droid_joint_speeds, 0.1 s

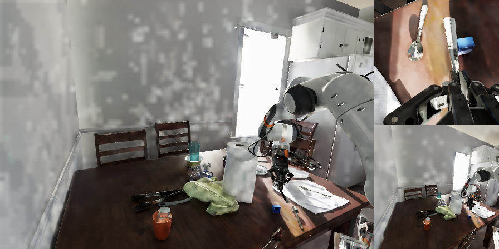R joints -33 43 -26 -96 26 99 -13, 322 -398 85, -20 55 -81, 85 51 14, 10. Camera 174 570 572, 61 -77 -20, -78 -62 3

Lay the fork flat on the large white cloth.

[0.04, -0.10, -0.03, -0.10, -0.45, 0.07, -0.54, 1.00]
